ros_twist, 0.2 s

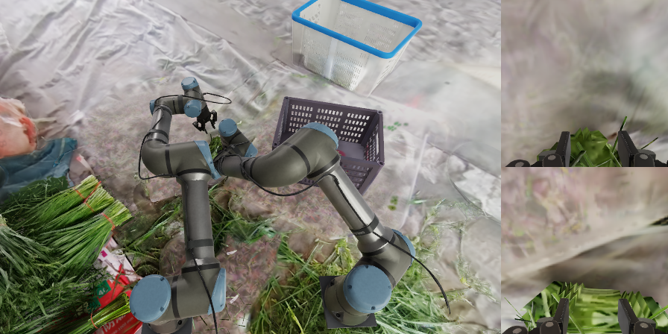R 727 100 86, 28 2 -96, -55 82 -15, 48. L 888 216 88, -2 -18 -98, 56 -82 14, 46. Camera -144 24 1237, 56 -1 -83, -4 -100 -1

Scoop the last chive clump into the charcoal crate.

right_twist: {linear: {x: 0.002, y: 0.002, z: -0.034}, angular: {x: 0.00, y: 0.00, z: 0.00}}
right_gripper: {position: 0.044}
left_twist: {linear: {x: -0.001, y: 0.000, z: -0.036}, angular: {x: 0.00, y: 0.01, z: 0.00}}
left_gripper: {position: 0.044}
